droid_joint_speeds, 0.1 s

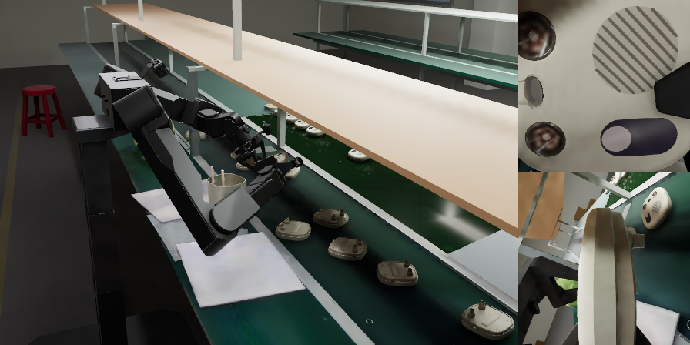R joints -25 41 42 -102 -112 4 28, 428 -81 203, 40 91 -8, 36 -24 -90, 24. L joints 63 -19 -85 116 54 59 -67, 413 -28 194, 48 -34 -81, -57 -82 1, 98. Camera -245 -1646 804, 35 87 -34, 93 -37 0

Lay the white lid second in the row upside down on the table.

[0.02, -0.01, -0.01, 0.02, 0.02, 0.01, 0.03, 1.00, 0.01, 0.01, -0.03, 0.01, 0.01, 0.03, 0.00, 0.00]
